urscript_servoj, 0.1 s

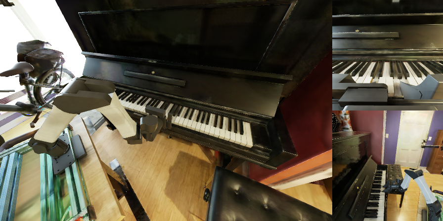R joints -34 142 61 71 -57 -8, 482 -153 -2, 91 41 -10, 41 -91 -1, 73. Camera 215 -486 476, 45 55 -71, 73 -68 -5
servoj([-0.5874, 2.4829, 1.0663, 1.2347, -1.0021, -0.1394])
rq_move(3)

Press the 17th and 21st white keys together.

servoj([-0.5750, 2.3831, 1.0445, 1.2272, -0.9830, -0.1301])
